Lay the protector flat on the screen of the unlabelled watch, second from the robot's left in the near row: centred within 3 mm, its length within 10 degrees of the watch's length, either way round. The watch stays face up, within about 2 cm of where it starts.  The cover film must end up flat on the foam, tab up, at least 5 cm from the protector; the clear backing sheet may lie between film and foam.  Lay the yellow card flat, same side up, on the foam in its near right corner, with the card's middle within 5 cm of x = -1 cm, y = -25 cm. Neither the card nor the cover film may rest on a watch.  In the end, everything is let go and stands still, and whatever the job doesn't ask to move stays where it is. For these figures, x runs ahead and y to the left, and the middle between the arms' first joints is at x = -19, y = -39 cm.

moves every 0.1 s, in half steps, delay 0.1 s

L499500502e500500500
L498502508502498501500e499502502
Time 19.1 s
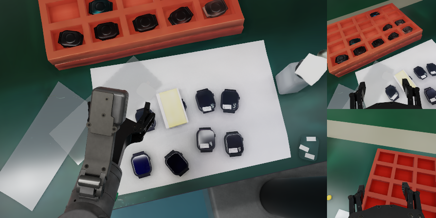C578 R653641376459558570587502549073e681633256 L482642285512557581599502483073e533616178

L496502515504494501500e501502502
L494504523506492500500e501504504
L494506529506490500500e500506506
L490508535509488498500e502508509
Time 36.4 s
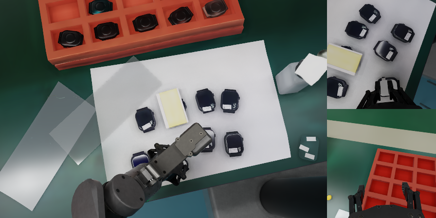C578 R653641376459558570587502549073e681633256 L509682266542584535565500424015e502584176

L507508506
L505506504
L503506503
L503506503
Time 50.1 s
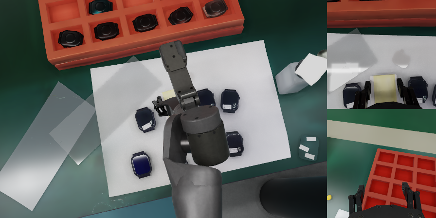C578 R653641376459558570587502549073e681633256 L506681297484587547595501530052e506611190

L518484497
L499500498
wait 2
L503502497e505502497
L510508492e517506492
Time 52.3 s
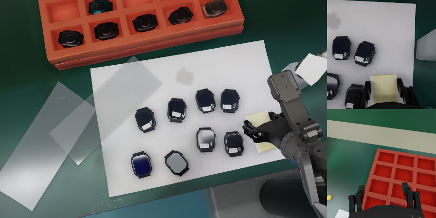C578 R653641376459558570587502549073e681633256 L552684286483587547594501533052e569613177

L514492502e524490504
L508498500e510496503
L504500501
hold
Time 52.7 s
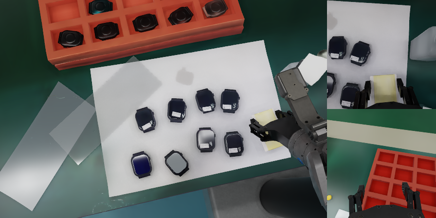C578 R653641376459558570587502549073e681633256 L555682286483587547594500534052e574611178

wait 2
L502512501
L502524501
L500530500
L498530499e459520499
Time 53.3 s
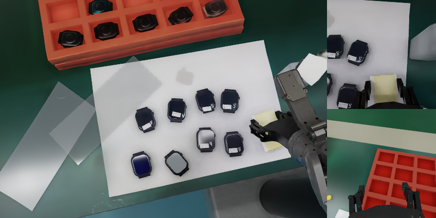C578 R653641376459558570587502549073e681633256 L556684286483587547594500534052e574611178

L498520499e451522497
L495512503
L499510504
L500508500500498500514e477508500
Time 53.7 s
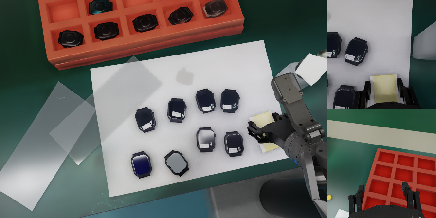C578 R653641376459558570587502549073e681633256 L555689286483587547594500534052e568614178

L498502499500498500511e480508499
L499500504501502502507
L499500502
hold
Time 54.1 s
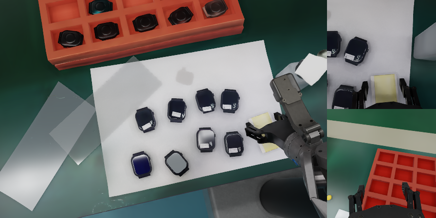C578 R653641376459558570587502549073e681633256 L555690286483587547594500535062e566615178

hold
L500478500
L500478500
L499488502
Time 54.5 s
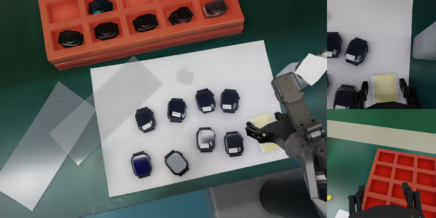C578 R653641376459558570587502549073e681633256 L555688286483587547594500534062e565615178

hold
hold
L483476516500500500508
L468454535500500500508
L457440552502498501505
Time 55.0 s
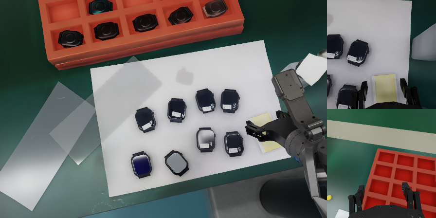C578 R653641376459558570587502549073e681633256 L554685287484587546594500533067e566616180

L457440552e484550552
L471460536e477534531
L481482517505500504500
hold
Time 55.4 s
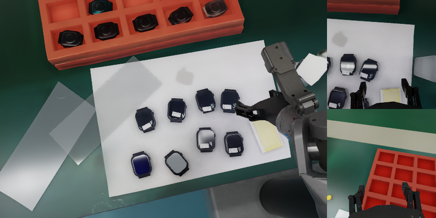C578 R653641376459558570587502549073e681633256 L548676295483587547594500534070e564623187

hold
hold
hold
hold
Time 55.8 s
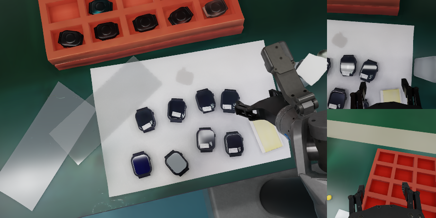C578 R653641376459558570587502549073e681633256 L548676295483587547594500534070e563623187

hold
hold
hold
hold
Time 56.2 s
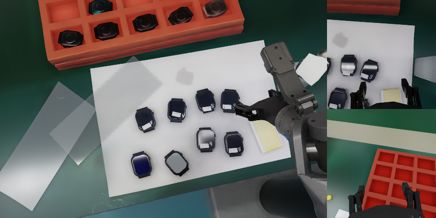C578 R653641376459558570587502549073e681633256 L547676295483587547594500534070e563623187

hold
hold
hold
hold
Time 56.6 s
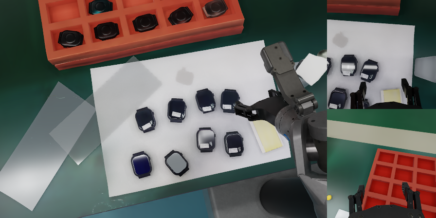C578 R653641376459558570587502549073e681633256 L547676295483587547594500534070e563623187

hold
hold
hold
hold
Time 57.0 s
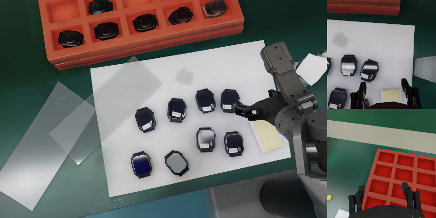C578 R653641376459558570587502549073e681633256 L547676295483587547594500534070e563623187

done
